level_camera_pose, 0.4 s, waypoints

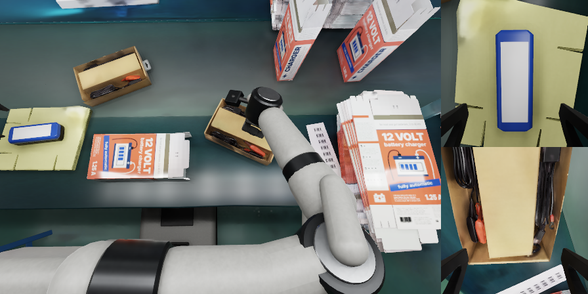R 117 630 259, 2 100 4, 42 -4 91, 88. L -704 623 254, 35 94 5, 11 1 -99, 88. Camera 788, -1 96 26, 100 1 0
R529657315502600504542496591088 L324656313535594505511501401088

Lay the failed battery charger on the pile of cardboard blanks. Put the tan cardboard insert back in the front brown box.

done
